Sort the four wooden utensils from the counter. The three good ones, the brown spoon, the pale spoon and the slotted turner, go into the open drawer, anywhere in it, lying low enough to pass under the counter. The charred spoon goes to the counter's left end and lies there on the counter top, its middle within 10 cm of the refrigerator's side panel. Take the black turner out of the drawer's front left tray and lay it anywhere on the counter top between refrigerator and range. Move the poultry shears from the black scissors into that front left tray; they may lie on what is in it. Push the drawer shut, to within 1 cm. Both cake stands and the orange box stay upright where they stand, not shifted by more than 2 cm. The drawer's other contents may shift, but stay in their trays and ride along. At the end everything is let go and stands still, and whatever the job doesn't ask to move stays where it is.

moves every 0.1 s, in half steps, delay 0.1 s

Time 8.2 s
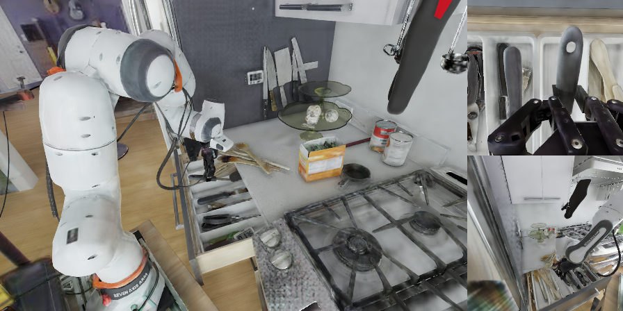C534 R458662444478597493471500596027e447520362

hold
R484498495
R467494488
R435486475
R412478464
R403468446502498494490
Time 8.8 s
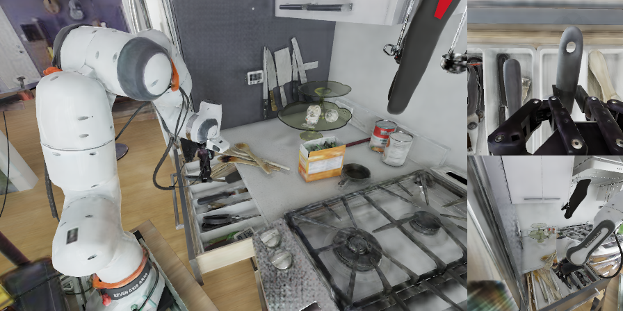C534 R453662442476597493471500596027e446520361

R407462432502500490490
R447448400503504484490
R486436375503506480490
R529424354503508474490
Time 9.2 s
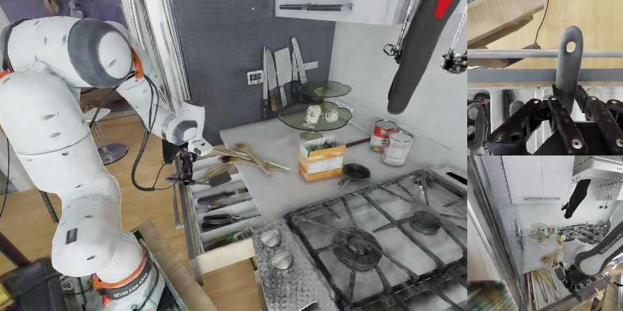C534 R435657434472596494473498596027e425513355

R551412345503510470490
R571404353504512466490
R583400358506514464490
R598404367508514464490
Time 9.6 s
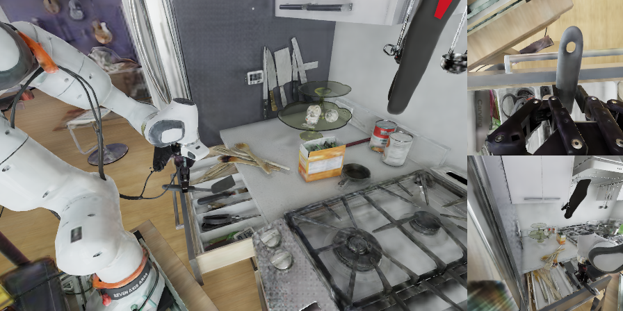C534 R442647412482598495479501598027e394513341

R604408373508514464490
R623424390506512466490
R638438404502510466490
R655462433499506472490
